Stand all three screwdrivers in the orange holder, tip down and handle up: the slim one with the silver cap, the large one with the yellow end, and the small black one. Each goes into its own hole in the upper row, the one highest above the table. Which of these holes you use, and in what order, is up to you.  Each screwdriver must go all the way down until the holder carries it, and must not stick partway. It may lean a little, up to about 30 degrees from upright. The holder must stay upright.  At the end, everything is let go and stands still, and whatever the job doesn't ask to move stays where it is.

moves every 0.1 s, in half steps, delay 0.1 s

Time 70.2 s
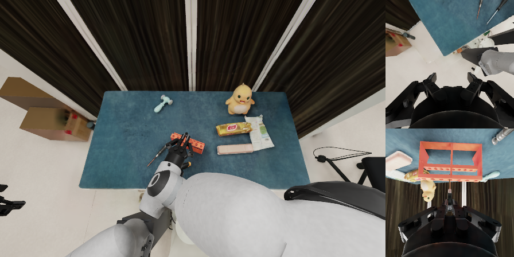C567 R490664309534530589406503535011e534548227 L360629247503600498586497450085e447551167

R498518500
R498520500
R498520500
R498518500
R498518500
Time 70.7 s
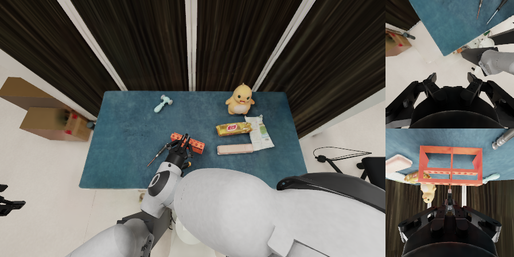C567 R490667309534530589406503535011e533549229 L360629247503600498586497450085e447551167

R498520500
R498516500
R498518500
R498518500
R499518502
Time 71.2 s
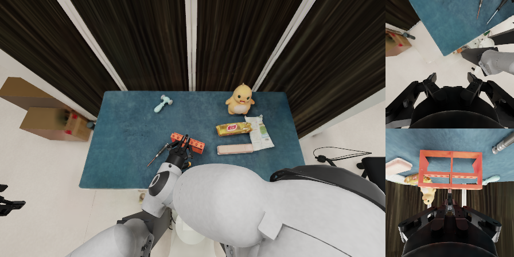C567 R490670309534530589406503534011e532551232 L360629247503600498586497450085e447551167

R500520502
R500522502
R500518502
R500520502
R498520500
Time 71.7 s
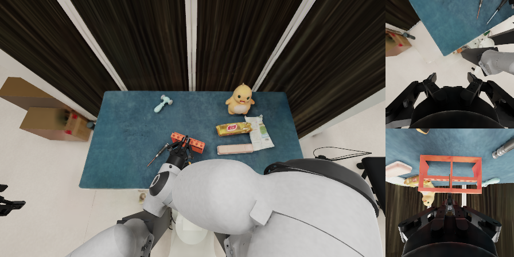C567 R490673309534530589406503534011e531553235 L360629247503600498586497450085e447551167

R500500500500500500490
hold
hold
hold
R500500500500500500529
